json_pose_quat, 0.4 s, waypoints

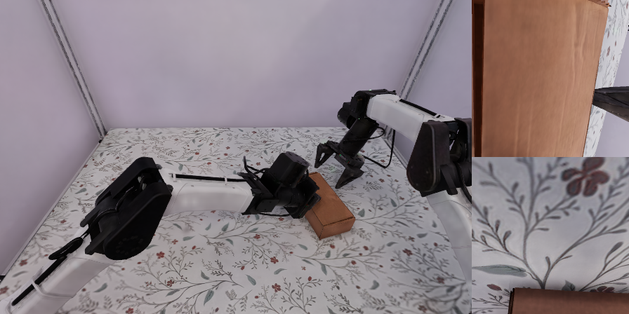R 455 -252 50, -18 43 -88, -91 -42 -1, 94. L 360 -195 60, 40 -75 -52, 25 -45 85, 0. Camera -91 8 578, 77 2 -64, 2 -100 -2
{"right": {"position": [0.455, -0.252, 0.050], "rotation": [0.135, -0.819, 0.521, 0.198], "gripper": 0.094}, "left": {"position": [0.360, -0.195, 0.060], "rotation": [0.475, 0.845, 0.216, 0.118], "gripper": 0.000}}

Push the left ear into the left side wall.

{"right": {"position": [0.444, -0.247, 0.024], "rotation": [0.113, -0.816, 0.526, 0.213], "gripper": 0.095}, "left": {"position": [0.358, -0.193, 0.052], "rotation": [0.465, 0.850, 0.219, 0.115]}}
